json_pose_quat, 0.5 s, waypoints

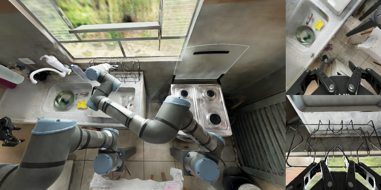R 682 320 345, 68 -3 -73, 5 100 0, 62. L 149 829 383, -1 0 -100, -77 -64 0, 88. Camera 145 -1 1083, 37 9 -93, 3 -100 -8
{"right": {"position": [0.682, 0.320, 0.345], "rotation": [0.365, 0.022, 0.931, -0.009], "gripper": 0.062}, "left": {"position": [0.149, 0.829, 0.383], "rotation": [0.001, 0.906, -0.423, -0.003], "gripper": 0.088}}

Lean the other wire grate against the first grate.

{"right": {"position": [0.682, 0.336, 0.339], "rotation": [0.370, 0.005, 0.929, -0.003], "gripper": 0.022}, "left": {"position": [0.149, 0.829, 0.382]}}
